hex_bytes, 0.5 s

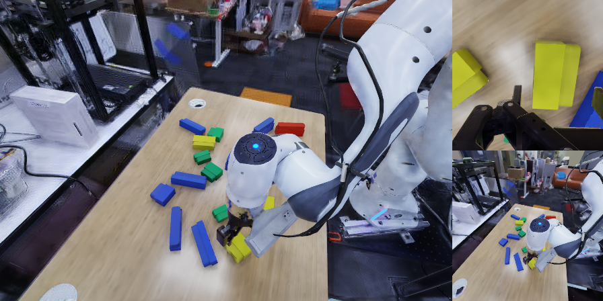R 62 601 262, 0 100 0, -75 0 -66, 76. Camera 686, 3 72 69, 100 -5 0

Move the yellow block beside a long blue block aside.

7FF82493D7FB80081C202
